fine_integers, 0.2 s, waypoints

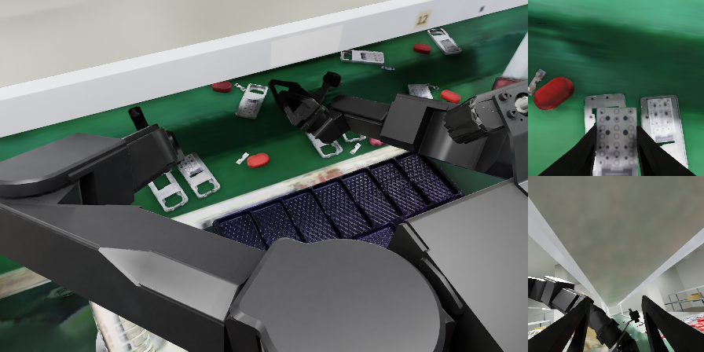R 541 2 233, 15 66 73, 98 -4 -17, 51. L 588 278 81, 58 -1 -82, 11 -99 9, 37. Camera -59 288 747, 59 -25 -77, -39 -92 0
54063,231,23275,-7067,-4276,-14611,5087,58845,27835,8094,29367,2026,9353,3694

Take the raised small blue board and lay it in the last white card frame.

53999,-439,22524,-7285,-4337,-14569,5240,59378,27978,7262,29792,2286,9263,3245
